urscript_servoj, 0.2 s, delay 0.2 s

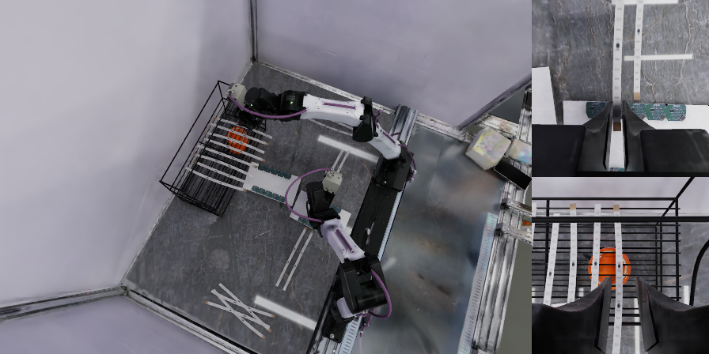R joints 17 136 139 -41 13 10, 599 -151 208, 79 2 -61, 2 -100 0, 28. L joints -50 104 57 -5 27 30, 218 -53 49, 0 -72 -70, -100 0 1, 8. Camera 305 291 1142, 12 -28 -95, -91 -42 1
servoj([0.3016, 2.3735, 2.4175, -0.7228, 0.2225, 0.1742]) # right
rq_move(167) # right
servoj([-0.8763, 1.8097, 0.9904, -0.0861, 0.4693, 0.5315]) # left
rq_move(228) # left

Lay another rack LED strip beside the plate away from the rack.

servoj([0.2998, 2.3974, 2.3485, -0.6335, 0.2158, 0.1717]) # right
rq_move(164) # right
servoj([-0.9357, 1.9332, 1.1203, -0.0907, 0.4236, 0.4784]) # left
rq_move(255) # left
